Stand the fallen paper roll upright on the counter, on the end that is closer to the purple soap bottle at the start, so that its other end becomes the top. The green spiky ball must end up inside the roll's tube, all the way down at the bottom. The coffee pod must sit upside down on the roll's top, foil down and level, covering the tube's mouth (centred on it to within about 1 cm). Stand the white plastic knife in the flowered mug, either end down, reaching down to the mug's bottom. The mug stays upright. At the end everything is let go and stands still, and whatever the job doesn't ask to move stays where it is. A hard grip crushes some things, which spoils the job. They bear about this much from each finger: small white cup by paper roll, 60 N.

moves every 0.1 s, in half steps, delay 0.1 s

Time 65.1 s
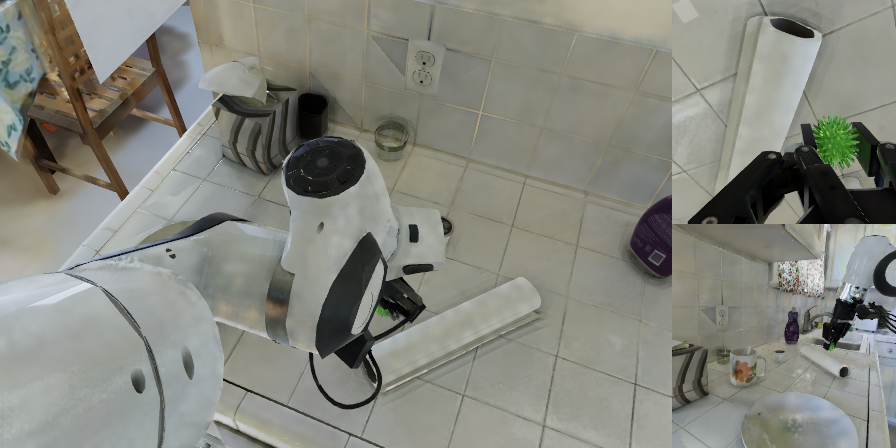C550 R523665347524595519433502574033e451555244

R653534428504522498490
R646556437504520498490
R639572446504518498490
R610582466502514500490
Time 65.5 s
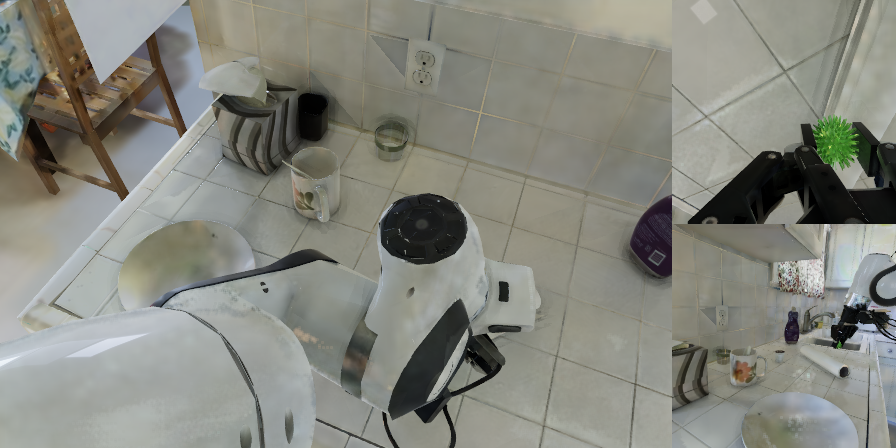C550 R546671335528594518443501582033e457556248

R584586480502510500490
R553576495
R534562503
R520544504
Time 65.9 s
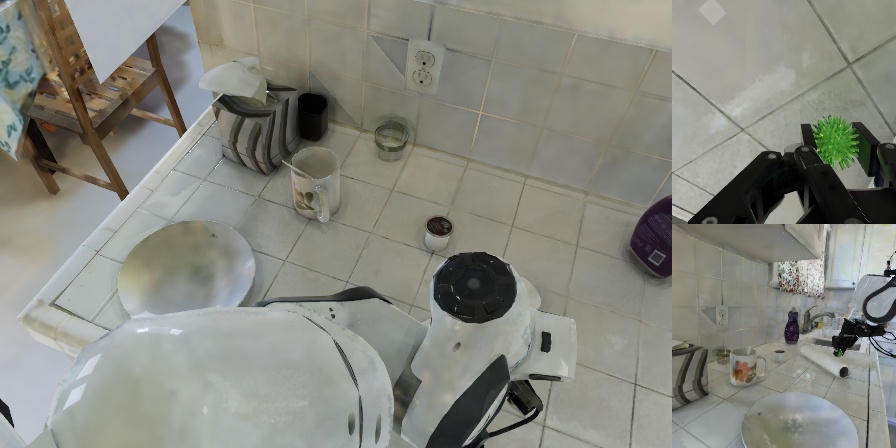C550 R555684331530594517448501585033e464560255

R514530505
R510514505
R508502503
R506500503
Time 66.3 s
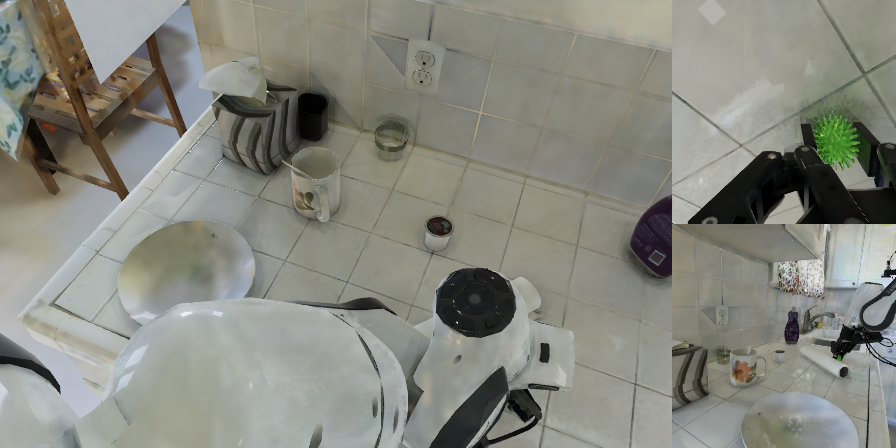C550 R556688332530594517448501586033e467562259

R506500503
R506500503
R506500503
R504500502
hold
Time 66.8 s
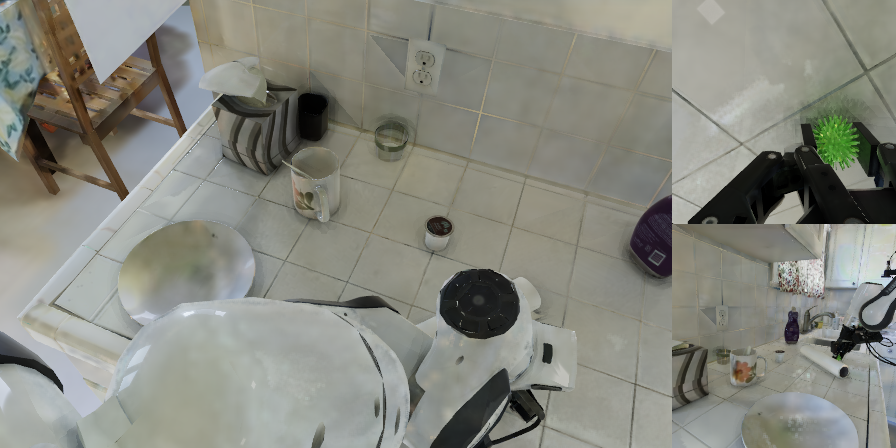C550 R557688332530594518447501585033e467562259

hold
hold
hold
hold
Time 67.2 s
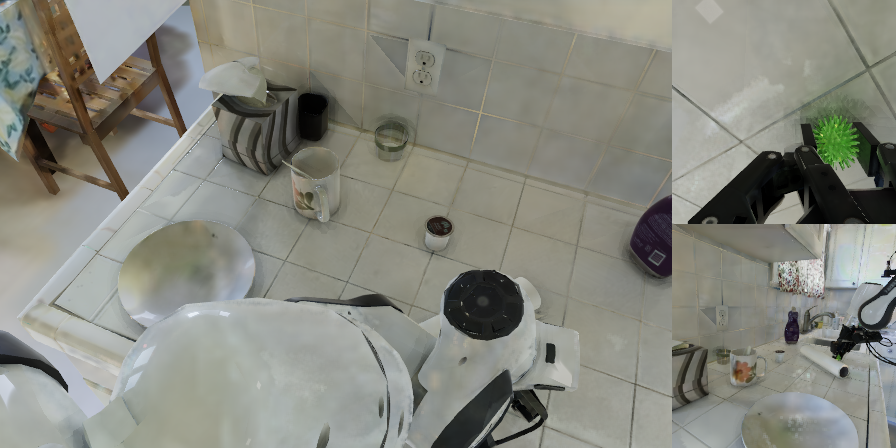C550 R557688332530594518447500585033e467562259

R498500500500500502527
R498500500500500502527
R498500500500500502527
R498498498498500500519
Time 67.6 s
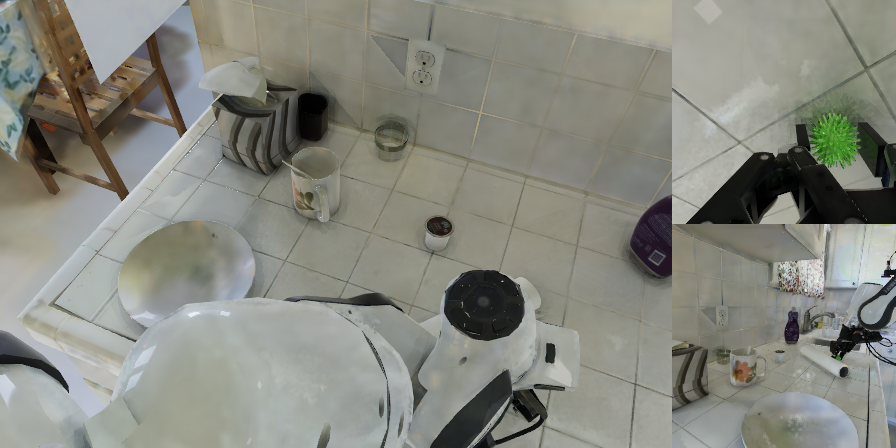C550 R557688332529594518447500585049e467562259

R498470500498500500515
R498440504498502500506
R486404527500504496515
R474374546503506492510
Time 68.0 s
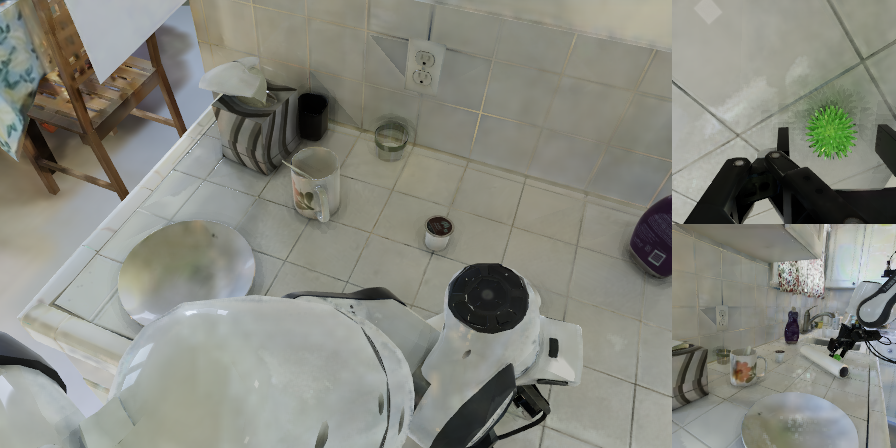C550 R558684334529594518447500585067e466561258

R453386578507512487516
R439412601510516483509
R441454595509516485510
R453486580507516487500
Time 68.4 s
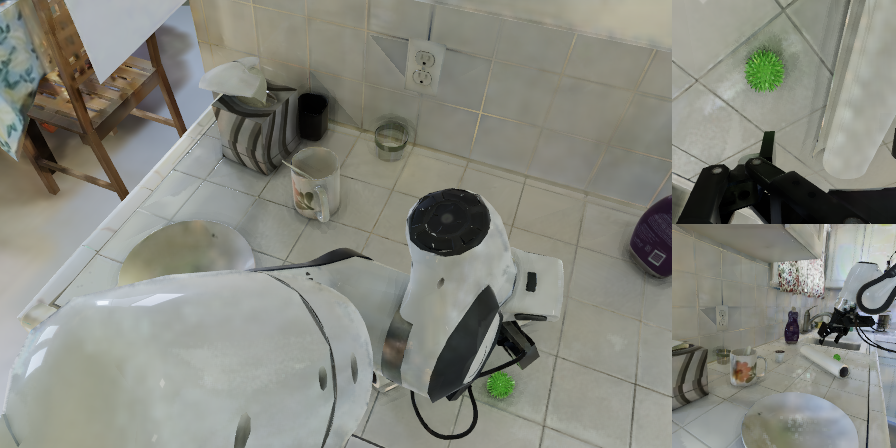C550 R550669349537590521450500587085e461559256

R478500544505512490500
R500502518503510494500
R512502503500506496500
R512498497500506496500
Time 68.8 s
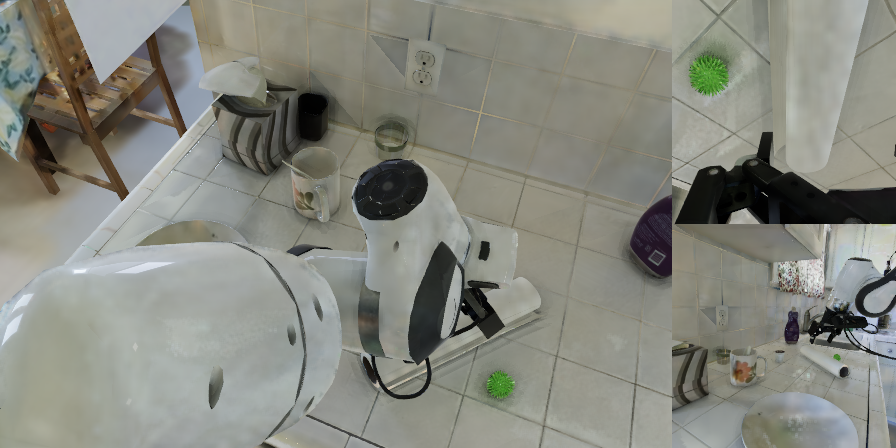C550 R547669355540589521453500588087e460560257

R508498499
R504498500
hold
hold
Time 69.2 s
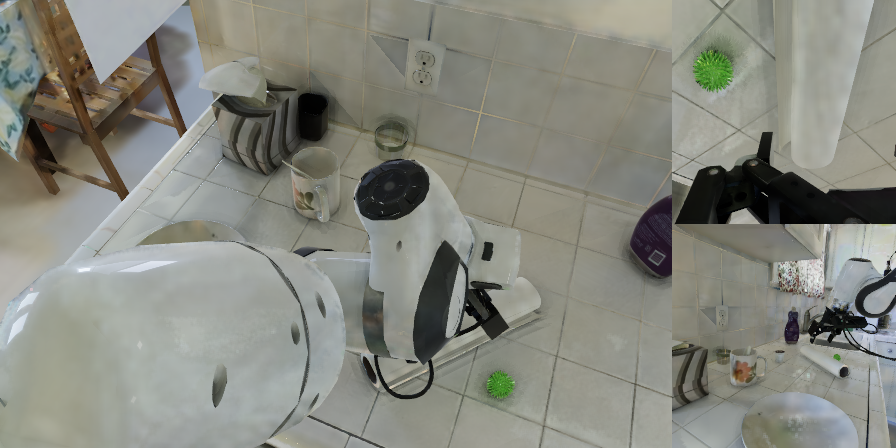C550 R548669355542589521455500589087e460560258

hold
hold
hold
hold
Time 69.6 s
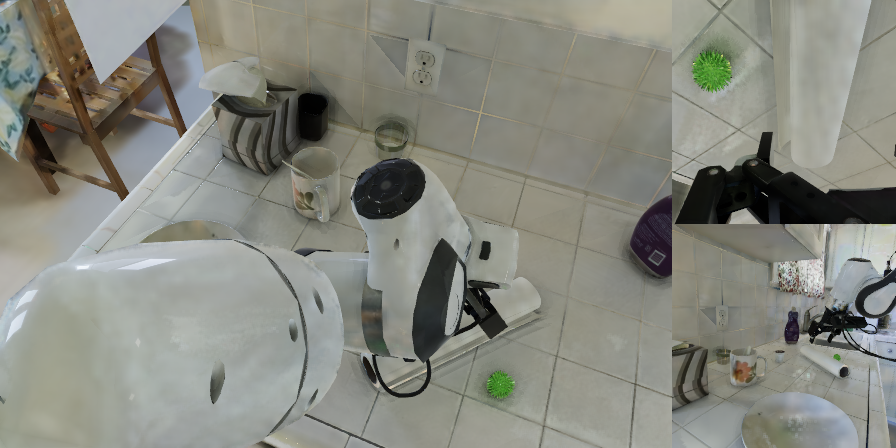C550 R548669355542588521455500589087e460560259

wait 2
R506526503
R514550505
R519572510
R523582516
R523574516
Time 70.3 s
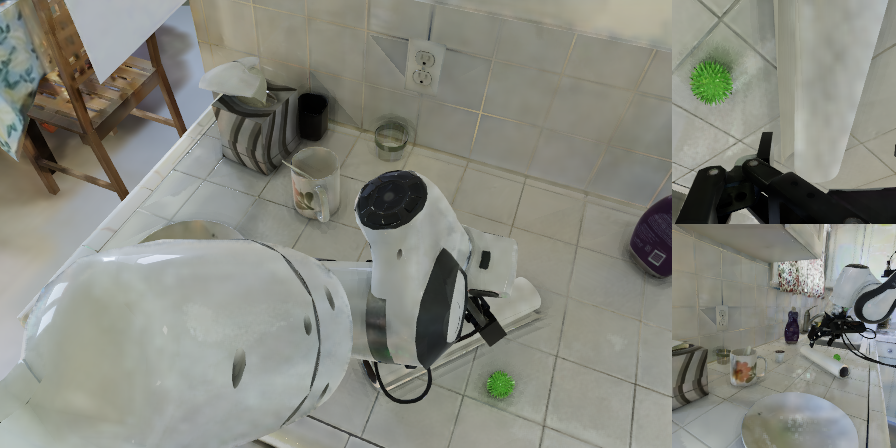C550 R549677355542589519455501590087e462562262

R523562516
R519542516
R517528514
R511514511
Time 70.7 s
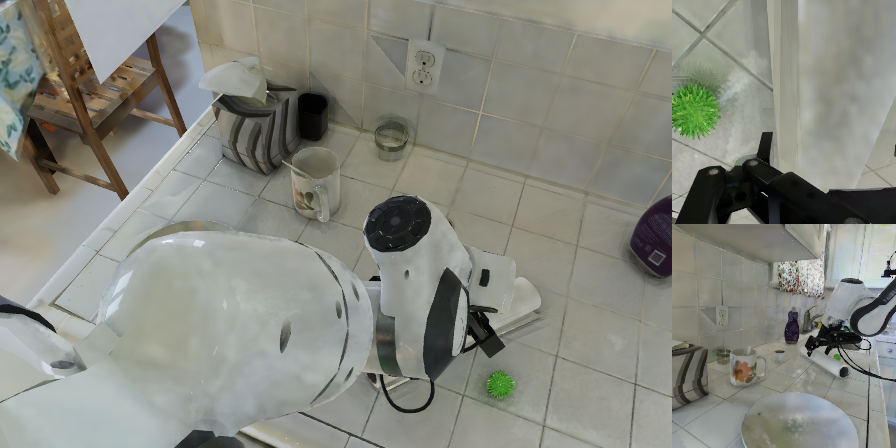C550 R551686356541589519455502589087e465566268

R509506507
R506500505504500498460
R506498503504500498460
R504498502504500498460
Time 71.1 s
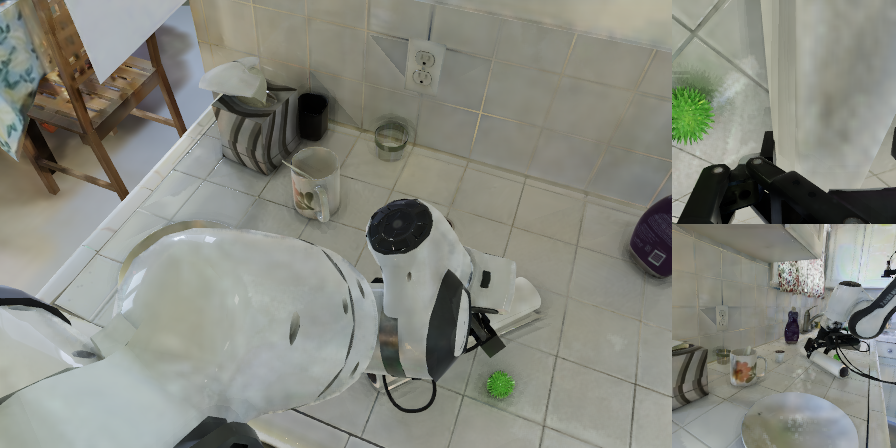C550 R552686357542589519456502590074e466567270

R502498504504498500460
R500500502504498500460
R500500500502500500460
R500502498502500500460
